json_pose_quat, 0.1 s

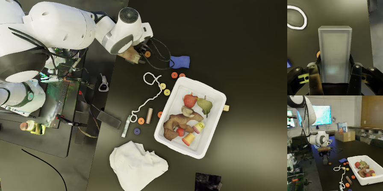R 454 336 117, 2 0 -100, -96 28 -2, 51. Camera 568 -47 1139, -3 15 -99, 98 18 0
{"arm": {"position": [0.454, 0.336, 0.117], "rotation": [0.009, -0.599, 0.801, -0.007], "gripper": 0.051}}

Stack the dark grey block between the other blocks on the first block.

{"arm": {"position": [0.471, 0.419, 0.093], "rotation": [0.000, -0.577, 0.817, 0.001], "gripper": 0.011}}
